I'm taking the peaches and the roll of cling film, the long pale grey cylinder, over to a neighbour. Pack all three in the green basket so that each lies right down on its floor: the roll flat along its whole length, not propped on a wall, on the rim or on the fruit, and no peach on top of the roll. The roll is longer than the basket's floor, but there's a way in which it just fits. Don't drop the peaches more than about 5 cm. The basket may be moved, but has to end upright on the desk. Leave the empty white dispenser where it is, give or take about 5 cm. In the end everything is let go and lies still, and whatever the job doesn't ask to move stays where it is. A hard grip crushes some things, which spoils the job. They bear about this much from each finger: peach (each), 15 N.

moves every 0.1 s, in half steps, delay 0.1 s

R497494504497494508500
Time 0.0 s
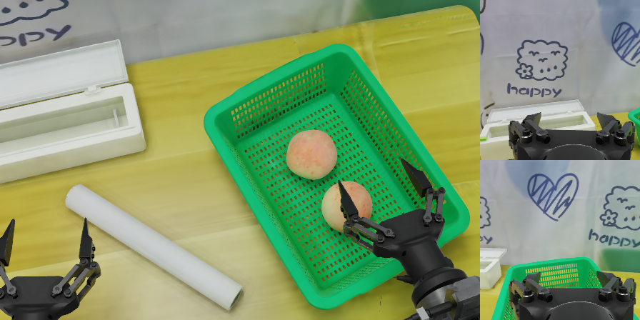C568 R542719334467529590594500534090e636672210 L440713315498525597600501502089e447694155

R495488505493486517500
R500480512486484520500
R505480515480482519500
R511478516475488505500
R519488516467494494500
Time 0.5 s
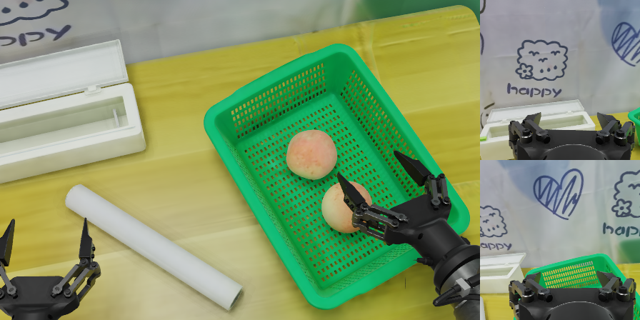C568 R542717336452538579588522542090e642664216 L440713315498525597600501502089e447694155

R514486513468500488500
R516490513471504482500
R508494510473504483500
R508496510473506481500
R504510501476508477500e504482613
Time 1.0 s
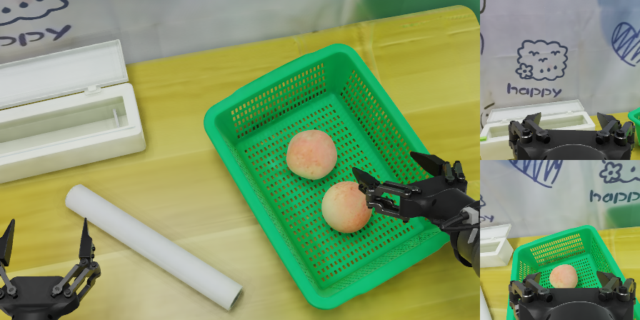C568 R547720336464568563593521531090e644662230 L440713315498525597600501502089e447694155

R498514498478508478500e490504610
R493532484484510477500
R483540481491514482500
R465546469492512490500e452576542
R463548469495512493500e457558535
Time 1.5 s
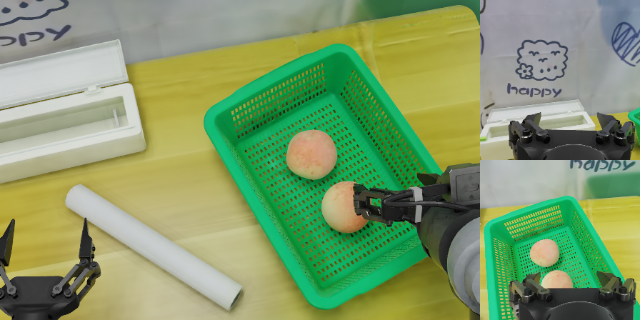C568 R547730331485582555598506517090e638672246 L440713315498525597600501502089e447694155

R473550473499510492500
R471552470501508494500
R475546473499508496500
R482532478e480522510
R486526489498504500500e489508516
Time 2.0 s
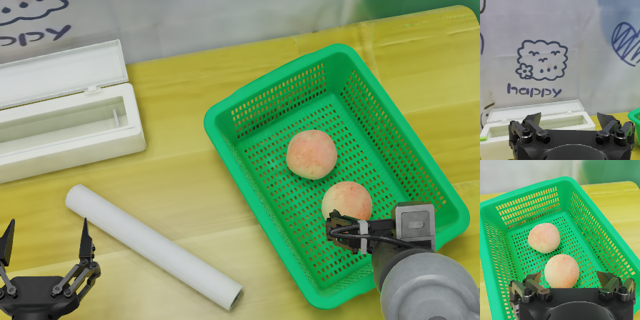C568 R543739326495582557600500509090e629684249 L440713315498525597600501502089e447694155

R494522501
R494524499501502496500
R494520499
R492518499498502500500
R494516499
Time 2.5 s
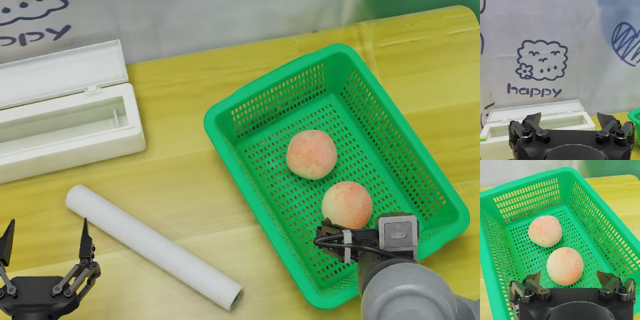C568 R542745325498583556600498507090e627686251 L440713315498525597600501502089e447694155

R494516499500504500500
R496516499
R494512497e494502509
R498506498e498498510
hold
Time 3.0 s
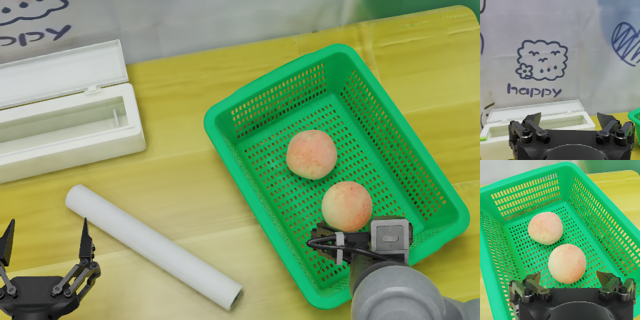C568 R540747325499582557600498505090e624688251 L440713315498525597600501502089e447694155

hold
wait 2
R499526518499502494500
R498550534500504490500
R493538525501502494500
R492534521
